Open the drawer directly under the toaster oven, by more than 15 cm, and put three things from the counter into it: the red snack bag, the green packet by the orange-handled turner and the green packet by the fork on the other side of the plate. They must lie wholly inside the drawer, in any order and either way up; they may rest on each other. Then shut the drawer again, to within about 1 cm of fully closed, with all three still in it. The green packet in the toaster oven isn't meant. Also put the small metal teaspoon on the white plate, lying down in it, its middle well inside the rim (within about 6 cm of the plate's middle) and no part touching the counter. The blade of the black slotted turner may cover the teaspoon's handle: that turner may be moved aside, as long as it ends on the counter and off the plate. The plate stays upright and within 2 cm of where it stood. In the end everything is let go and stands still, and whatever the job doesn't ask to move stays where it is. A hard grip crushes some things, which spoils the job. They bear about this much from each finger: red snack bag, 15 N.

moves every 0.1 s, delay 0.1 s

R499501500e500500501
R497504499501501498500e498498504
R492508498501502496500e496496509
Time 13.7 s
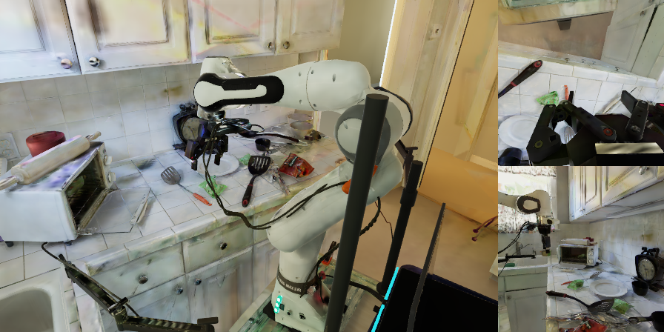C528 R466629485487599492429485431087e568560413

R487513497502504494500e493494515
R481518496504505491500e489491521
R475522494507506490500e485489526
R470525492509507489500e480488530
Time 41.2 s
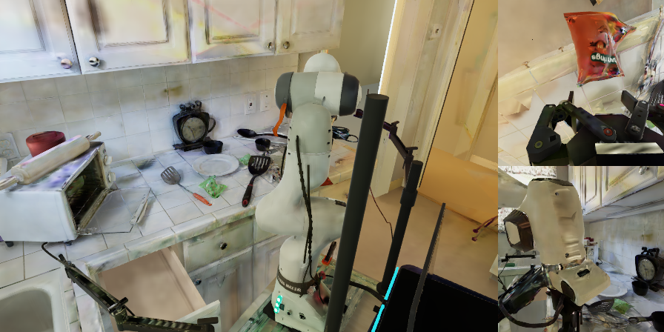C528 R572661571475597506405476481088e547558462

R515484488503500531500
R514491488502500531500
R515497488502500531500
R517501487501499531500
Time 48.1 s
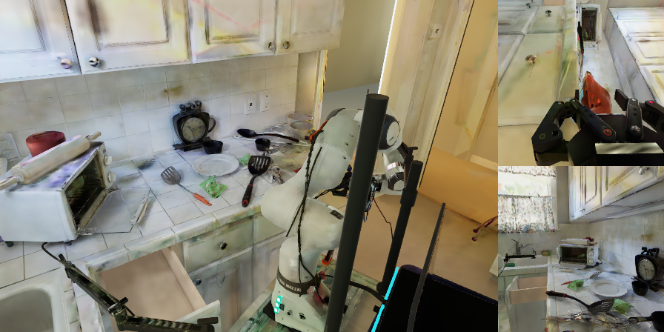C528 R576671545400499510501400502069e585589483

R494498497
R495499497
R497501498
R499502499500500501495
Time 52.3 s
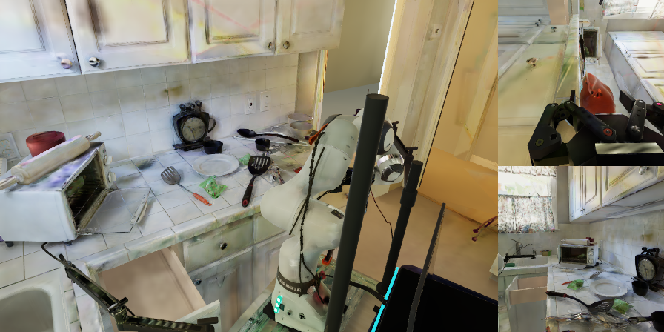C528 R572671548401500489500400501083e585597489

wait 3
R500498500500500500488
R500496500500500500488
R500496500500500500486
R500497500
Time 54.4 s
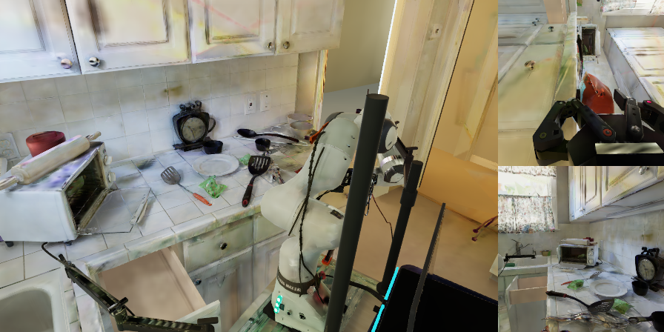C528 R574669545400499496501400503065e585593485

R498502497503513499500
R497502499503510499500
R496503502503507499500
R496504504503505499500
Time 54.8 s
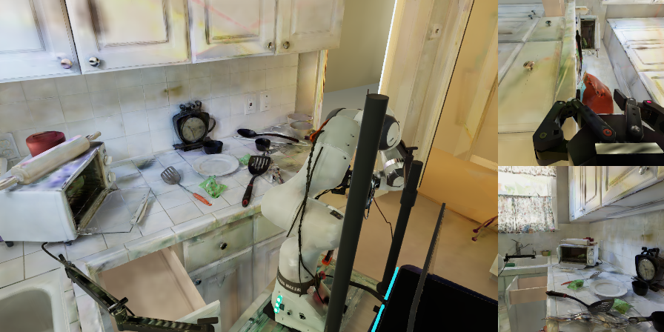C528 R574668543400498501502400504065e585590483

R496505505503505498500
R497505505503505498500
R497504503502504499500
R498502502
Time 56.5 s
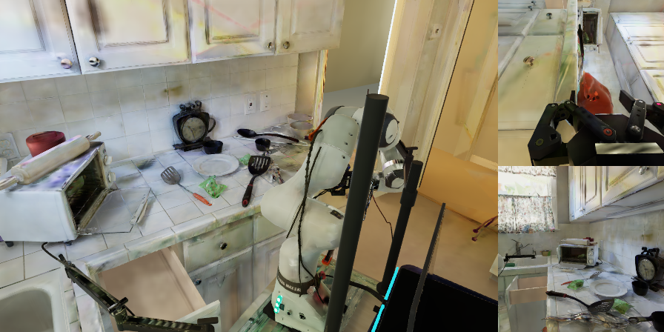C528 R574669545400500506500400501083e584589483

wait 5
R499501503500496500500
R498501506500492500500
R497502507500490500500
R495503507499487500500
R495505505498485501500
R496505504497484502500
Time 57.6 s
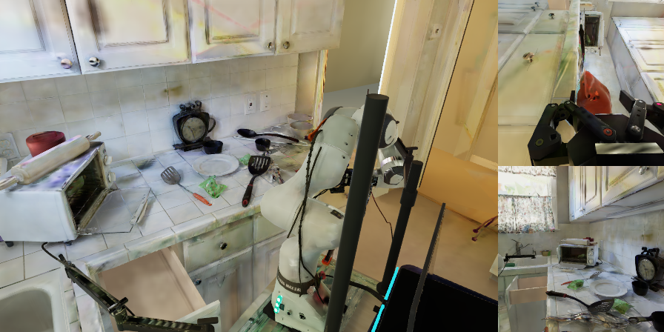C528 R572669548400501500499400498083e583590485

R499505501497487502500
R501505499497491502500
R503504496497493501500
R503503495497494501500
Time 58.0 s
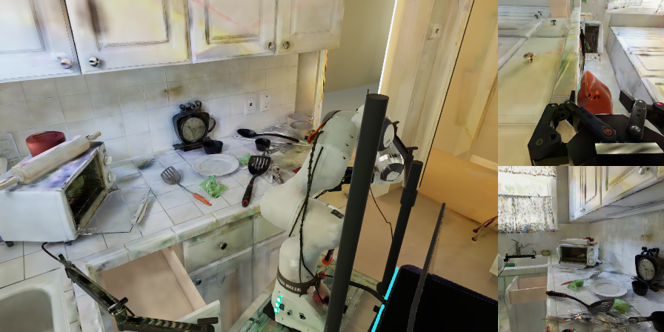C528 R571670549400501493499400498083e584594487

R502502494497495501500
R502501494497495502500
R501502496497496502500
R501502498498497501500
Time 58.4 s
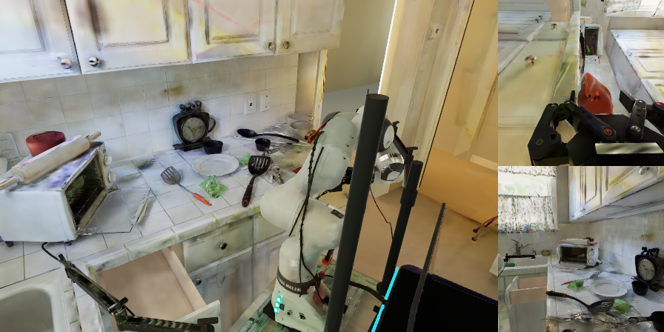C528 R572670548401500490500400500083e584595488

hold
hold
R501498500
R501498500
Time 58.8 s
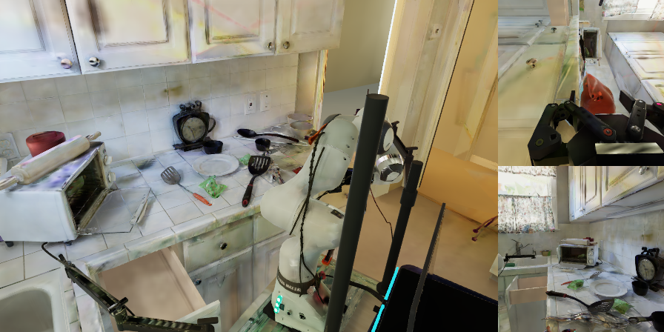C528 R572671548401500488500400501083e585597489

hold
hold
hold
hold
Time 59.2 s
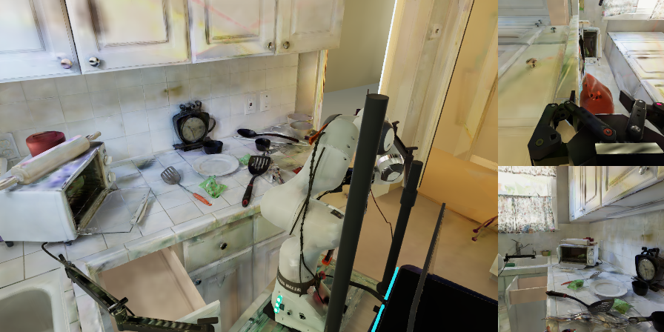C528 R572670548401500488500400501083e585597489

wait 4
R499499499500501500486
R499498499500501500486
R499498499500501500484
R499498499500501500494
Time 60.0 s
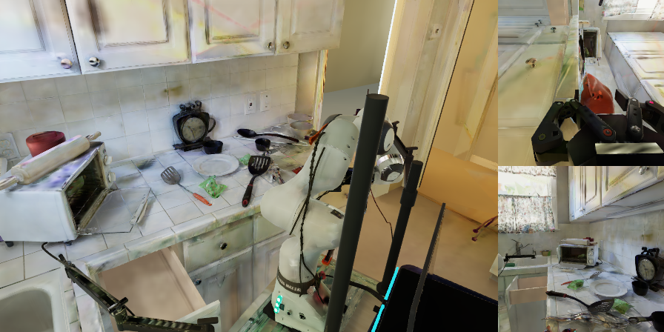C528 R572670548401500488500400501069e585597489

R499498499
R499498499
R499498499
R499498500
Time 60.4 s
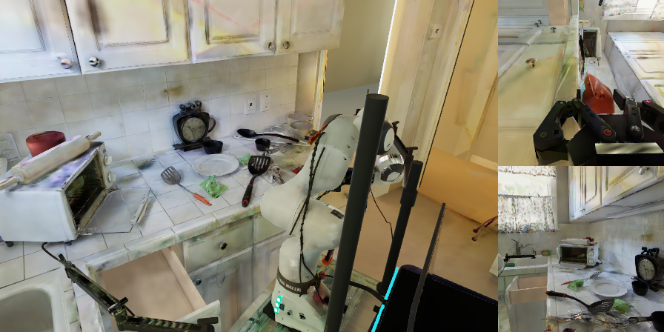C528 R572670548401499488500400501064e585597488

hold
hold
hold
hold
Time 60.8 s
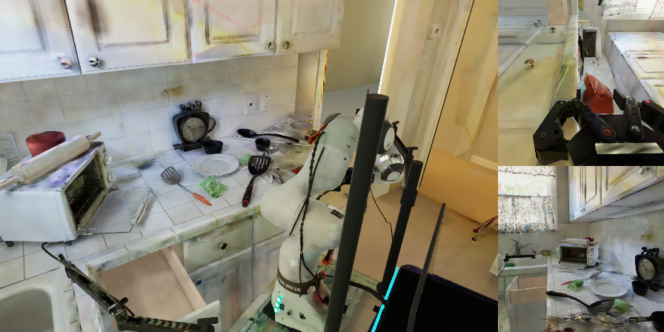C528 R572669548401499488501400501064e585596488

R501501498500504500500
R502501495500507500500
R503500493500510500500
R504499493501511500500
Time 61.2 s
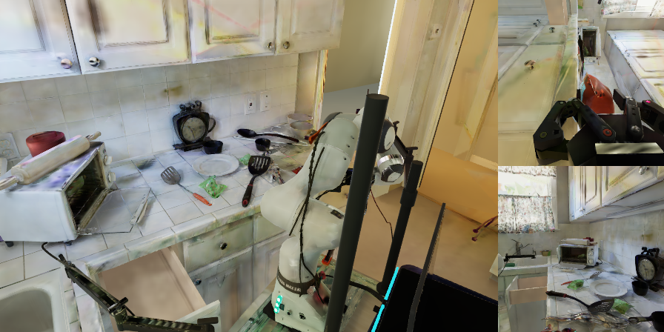C528 R572670546400499492501400503064e585594487

R503498495502510500500
R502498496503510499500
R501499496503510499500
R500500497503509499500
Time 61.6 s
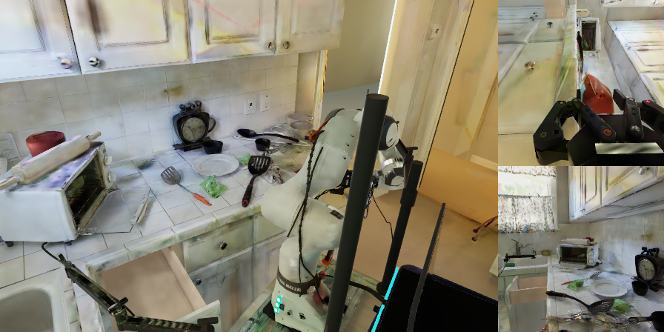C528 R574669544400499500501400503064e585590484

R499500499503506500519
R499500501503504500519
R499501503503503499515
R500501504503502499506
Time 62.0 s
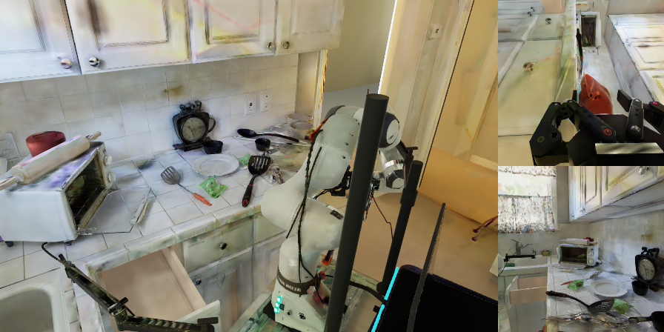C528 R573669542400499504501400503083e584588482

R501501505503502499500
R501501504
R501501503
hold
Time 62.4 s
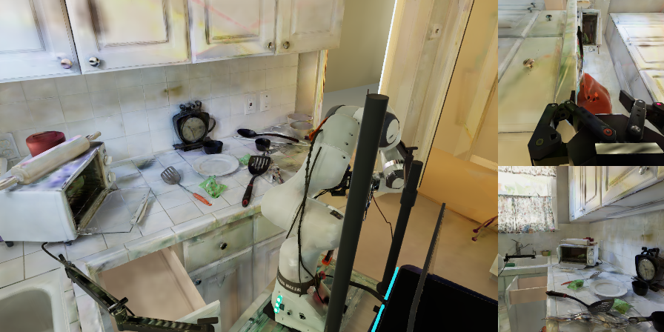C528 R573669543400499506501400501083e584587482

hold
hold
hold
hold
hold
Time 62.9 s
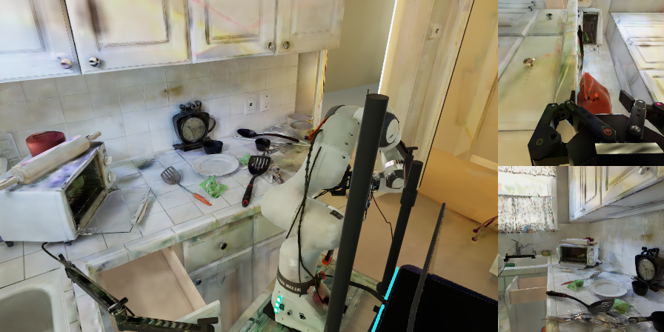C528 R573669543400500506500400501083e584587482

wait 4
R500502500
R500503500
R500503501
R499503502500499500500
R498502505500496500500
R497502507500493500500
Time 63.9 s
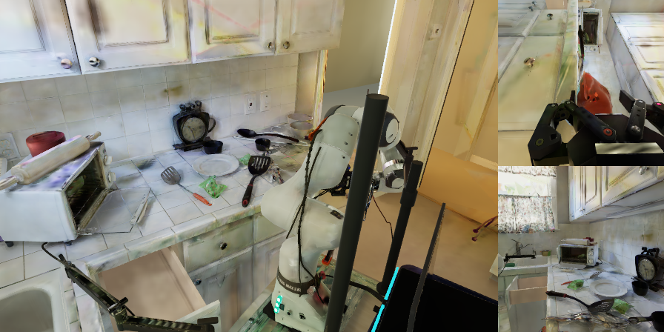C528 R573669544400500506500400501083e583588483

R499502507500493500500
R499503507499491501500
R500503507499489501500
R502503504498490502500
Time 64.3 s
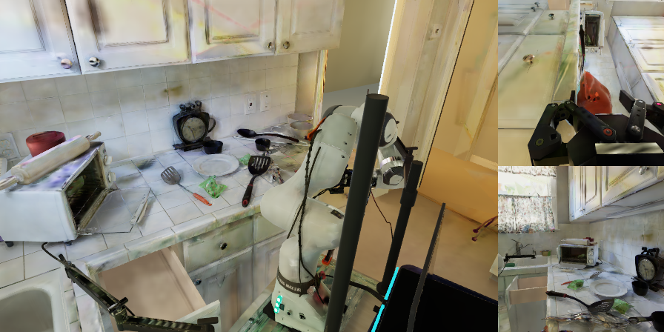C528 R571669547400502502498400498083e583589484

R502503503497488502500
R502503502497487502500
R503503500496488502500
R504503499496491502500
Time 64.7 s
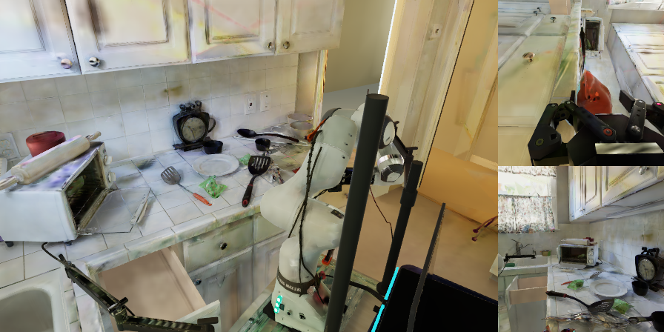C528 R571669549400501495499400498083e583592486

R505502497496493502500
R505502496497494502500
R504501496497495502500
R504501496497495502500
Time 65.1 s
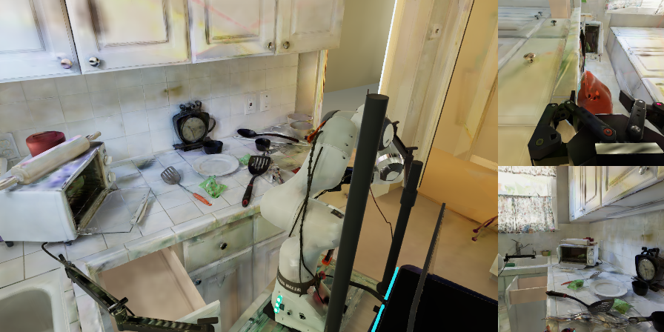C528 R571670549400501493499400499083e583594488

R504501497498496501500
R504501498499497501500
R504500498
R503499499
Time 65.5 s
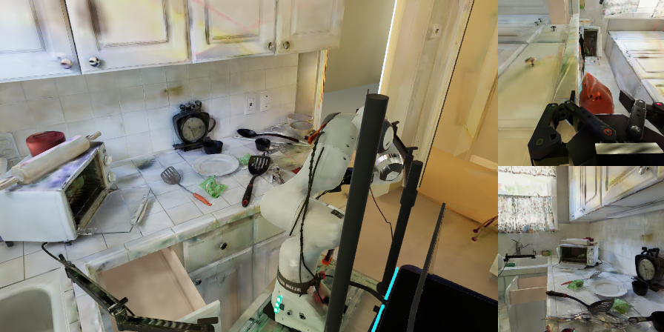C528 R571670548401500488500400501083e584596488

R502498499
hold
hold
R498499500
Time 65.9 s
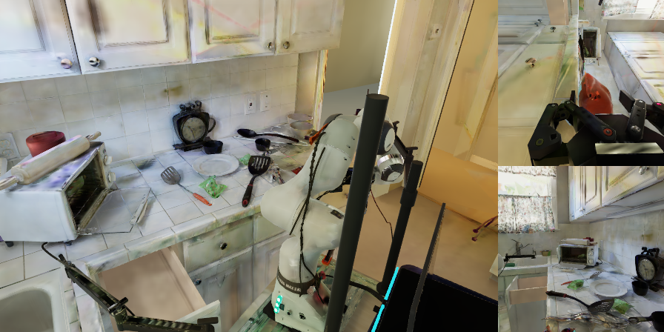C528 R572670548401499488501400501083e585597488

R498500500
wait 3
R499500500500500500488
R500501501500500500488
R500501501500500500485
R500501501500500500494
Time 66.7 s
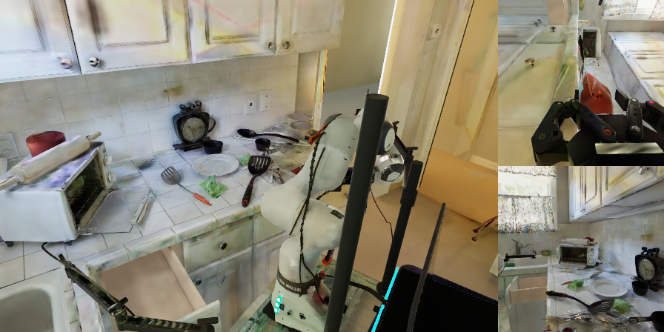C528 R572670548401499488501400501070e585597488

R500501501500500500494
hold
hold
hold
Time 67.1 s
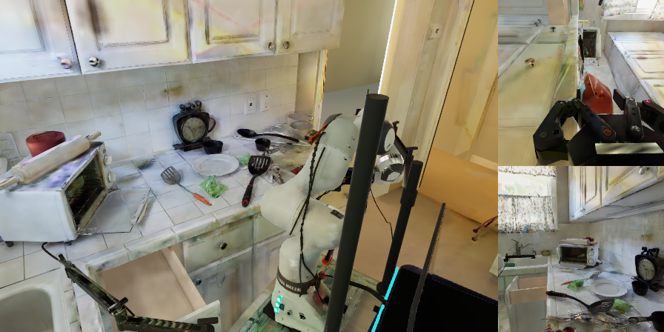C528 R572670548401499488501400501064e585597488

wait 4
R502501498
R504501495
R505500493
R507500491
R507500491
R508499490
R508499488
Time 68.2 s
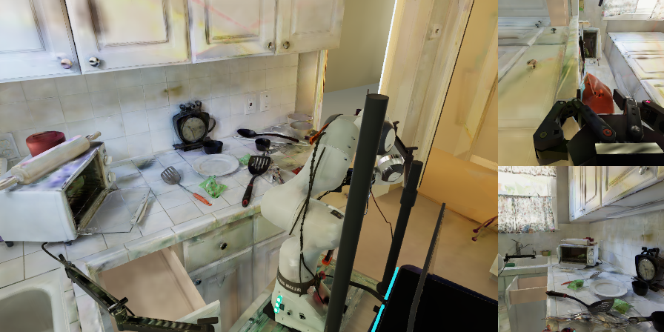C528 R573671547401500488500400501064e586597488

R506499489
R505498491
R503498492
R502498493
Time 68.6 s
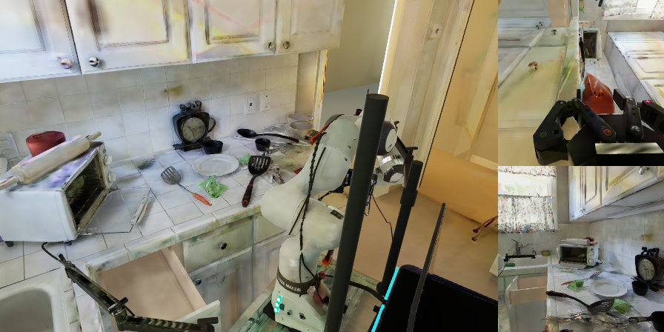C528 R574671546401500489500400502064e586597488

R502498493
R502498493
R501498494
R501499496
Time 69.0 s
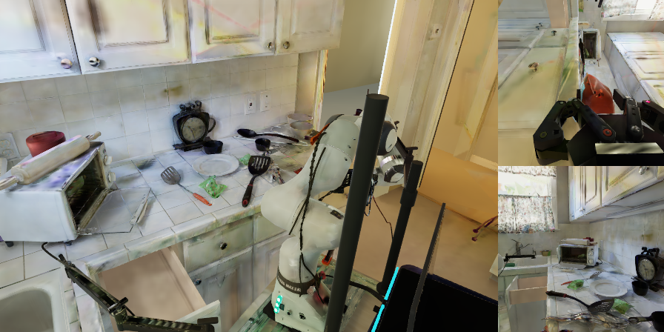C528 R575670545401500488500400502064e586597487

R499499497
R499499498
R498499499500501500519
R499499500500501499519
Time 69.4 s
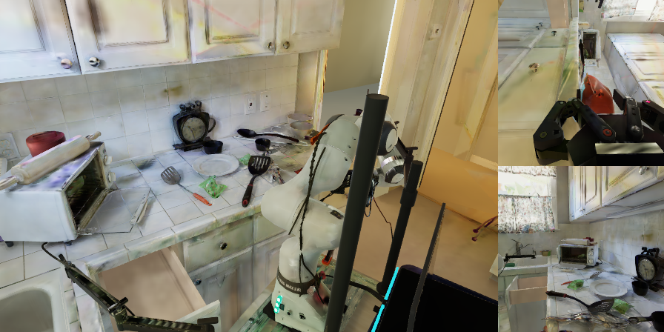C528 R575671544401499488501400501067e586597487

R499498500500501499515
R499498501500501499506
R499498501
hold
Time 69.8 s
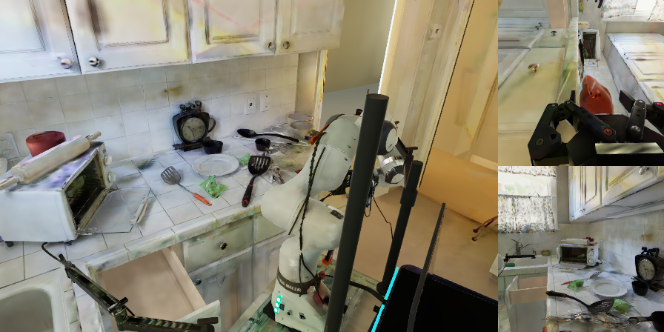C528 R575670544401499489501400501083e586596487

hold
R500502502
R500503502
R500503502
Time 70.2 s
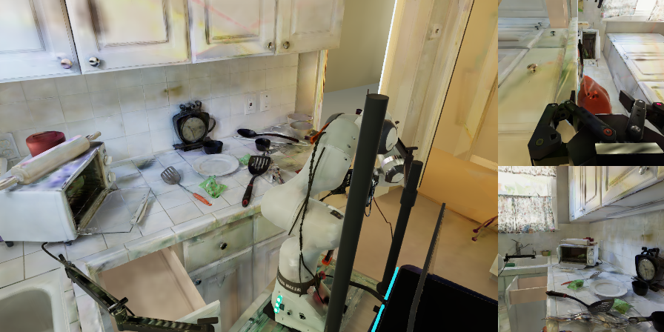C528 R575670544401499489501400500083e586595487

R500502502
R500501502
hold
hold
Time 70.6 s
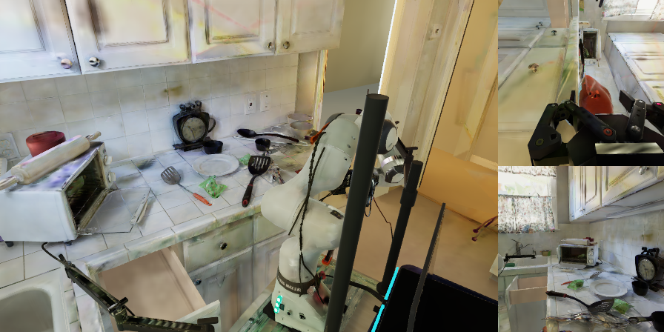C528 R575670544401500489500400501083e586595487

hold
R498501503
R497502505
R496502507500501500500
R494501509
R493500510500502501500
R493499511
R493499511499503501500
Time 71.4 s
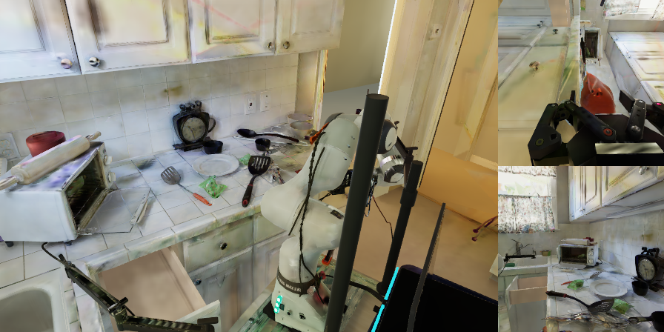C528 R574671546401501490499400500083e585595487

R493499511499503501500
R494498509499503501500
R495497507
R496497506
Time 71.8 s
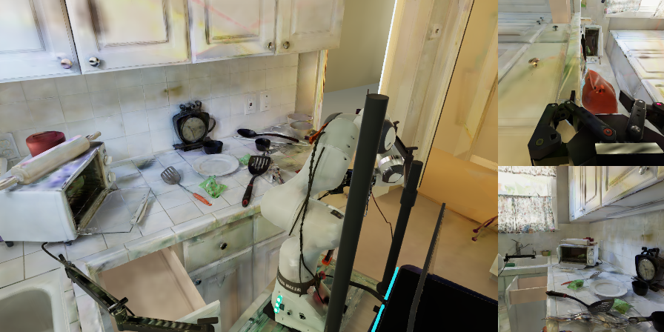C528 R573671547400501491499400499083e585595488

R497497505
R497497505
R497497504
R498498503
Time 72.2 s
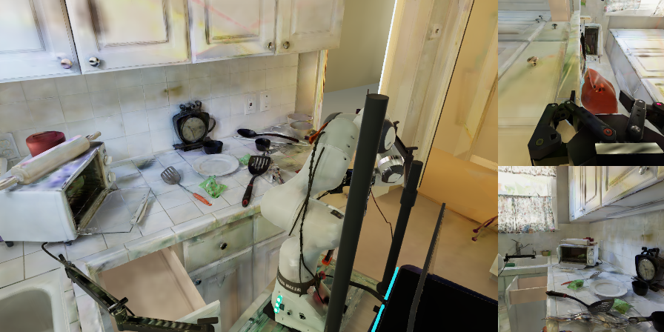C528 R572671548400500492500400500083e585595487

R499499502
hold
hold
hold
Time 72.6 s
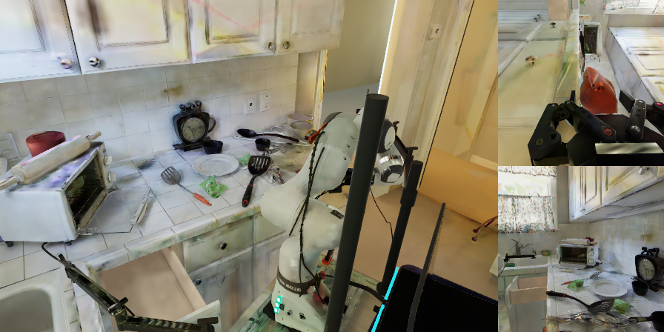C528 R572671548400500493500400501083e585595487

R501500500500500500481
R501500500500500500481
R501500500500500500485
R501500499500500500494
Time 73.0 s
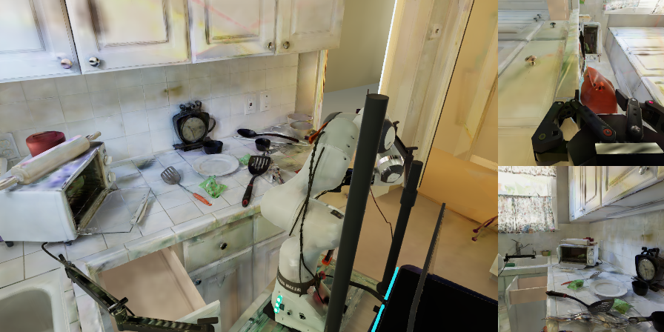C528 R572671548400500493500400501063e585595487

hold
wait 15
R499489500
R499477500500500499500
R494462502500505493500
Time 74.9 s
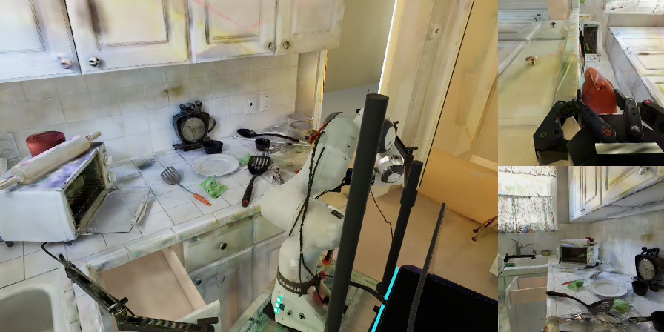C528 R572670548400500493500400501064e584592486

R490449503500510488500
R485443504501515483500
R481441504501517480500
R477442503501519479500
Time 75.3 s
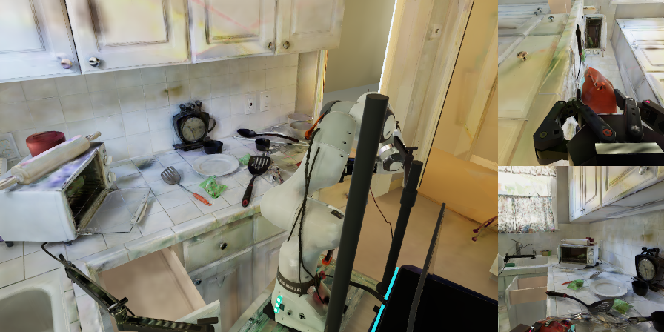C528 R571657550401514502486401501064e576579478

R475445502501519479500
R474447502501520480500
R475448501501520480500
R476448501502520480500
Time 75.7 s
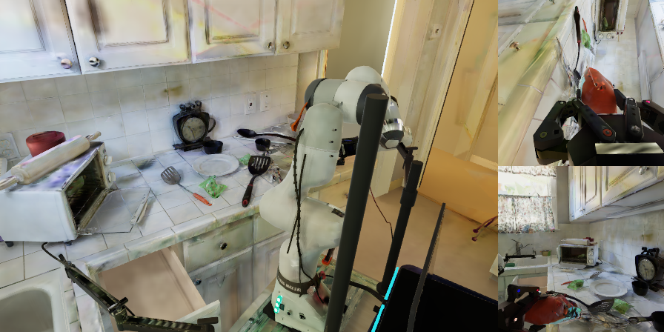C528 R566641552408535519465406505064e561561460

R478447501502519480500
R478447501503519480500
R479448501502518480500
R484464499502513485500
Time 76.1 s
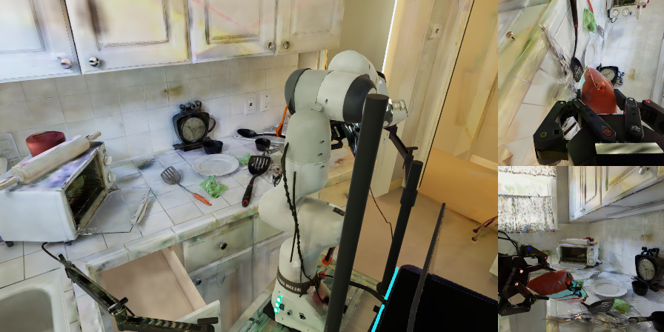C528 R561626554423552537449415512064e547553440

R489479496501507491500
R495493496500503495500
R500502499
R502504502
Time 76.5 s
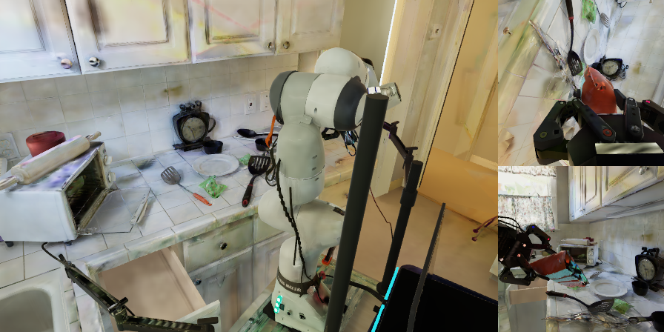C528 R558621553429556542444418515064e540552429

R501501503
R501499504
R500498504
R501497503
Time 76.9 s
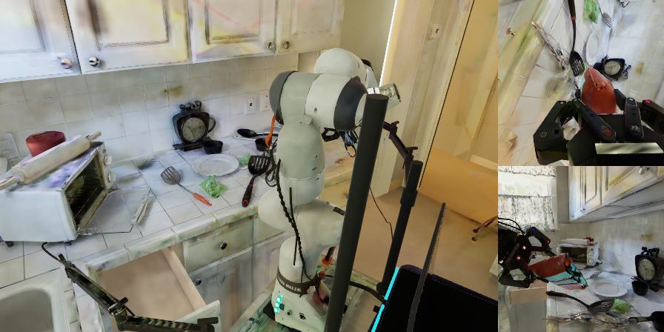C528 R558622553430557542443419515064e540552429

R501497503
R502497502
R502499502
hold
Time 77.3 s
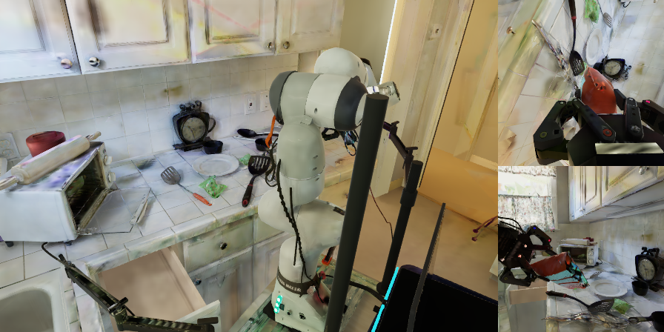C528 R558621553430558542442420515064e540552429

hold
hold
hold
hold
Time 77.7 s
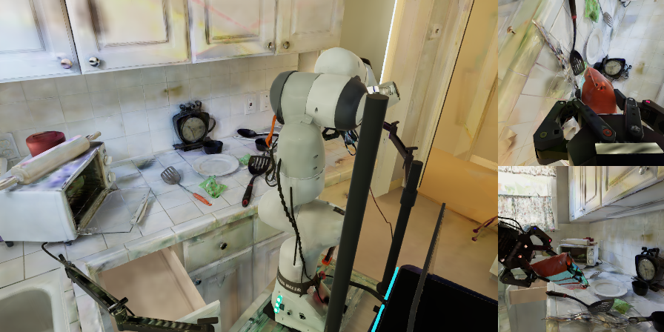C528 R559621554430558542443420515064e540552430

hold
R499498499
R499499498
R496499498501498500500e500500499
R489502498501495498500e500500499
R477505497502490496500e500500498
R462509495504483492500e500500498
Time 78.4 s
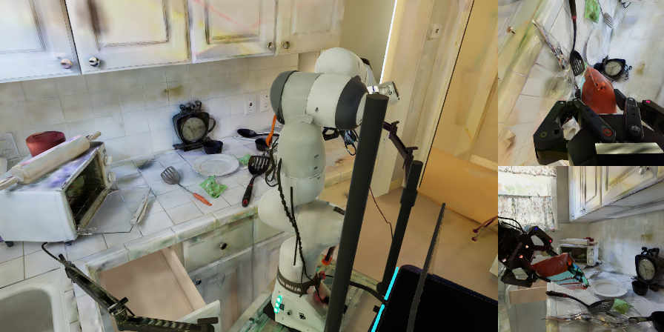C528 R556622554429559540441420514064e540552430

R449512493506476489500e500500497
R438516489509469486500e500500495
R429518485511463483500e500500494
R422520479514458482500e500500492
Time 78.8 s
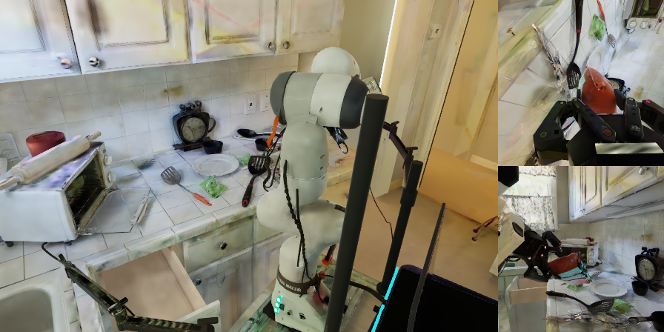C528 R539626551428566522431428492064e541552430

R417520473516453481500e500500490
R414521467519448480500e501501489
R413522461522443481500e502501487
R413522454524438482500e504501486
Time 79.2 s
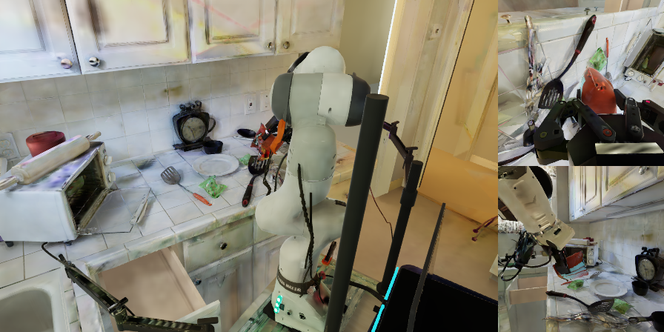C528 R512633543437577496436445447064e541552430

R416522448526433483500e506501485
R420521442527429485500e508501485
R424519437527426487500e511502485
R428516434527423490500e514502485
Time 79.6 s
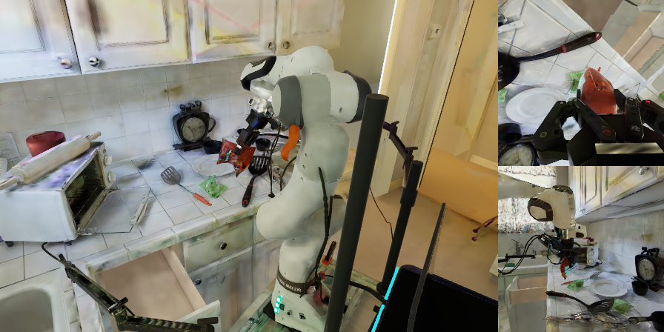C528 R485638527462590478483470406064e543552429

R432514432527421492500e516502486
R437511431527419494500e518502488
R441507429526418495500e521503490
R445504427525417496500e522503493
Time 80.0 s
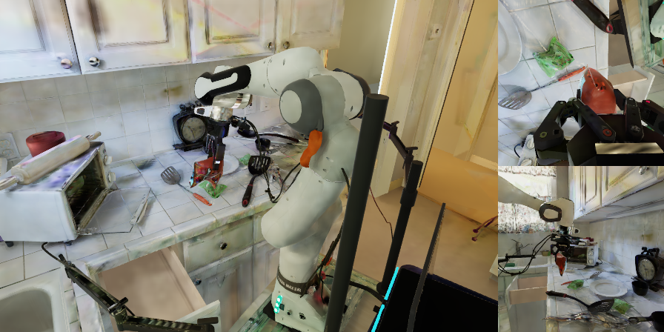C528 R463642506490598482557491419064e546553429

R448500426523417496500e523503496
R451498426522418497500e523503499
R455496425521420497500e523503502
R459494425520422497500e523503504
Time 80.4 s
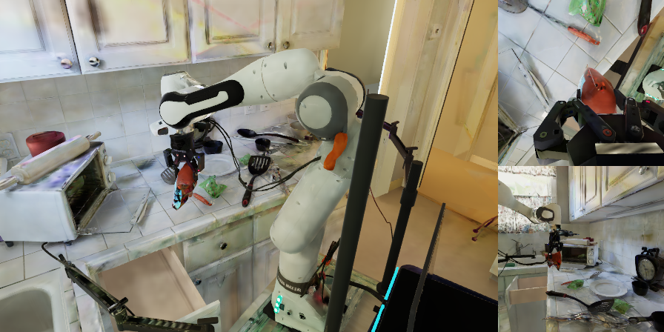C528 R446641483504600503599497486064e549553430

R464492424520425497500e522504506
R468490425519429497500e522504507
R473489426518433497500e521504509
R478489429516438498500e519504510
